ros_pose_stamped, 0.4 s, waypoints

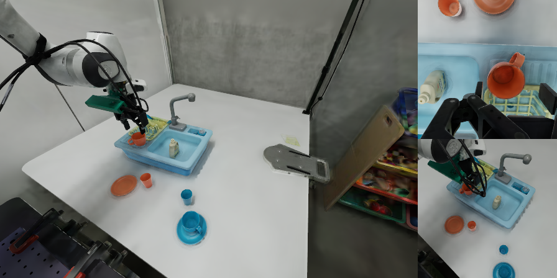R 566 122 172, -1 1 -100, -8 100 1, 77. Camera 212 -390 564, 70 34 -63, 43 -90 0
pose: {position: {x: 0.5661, y: 0.1216, z: 0.1723}, orientation: {x: 0.041, y: -0.999, z: -0.004, w: 0.005}}
gripper: {position: 0.0770}

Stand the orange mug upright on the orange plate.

pose: {position: {x: 0.5728, y: 0.1206, z: 0.1326}, orientation: {x: 0.038, y: -0.999, z: 0.001, w: 0.004}}
gripper: {position: 0.0764}
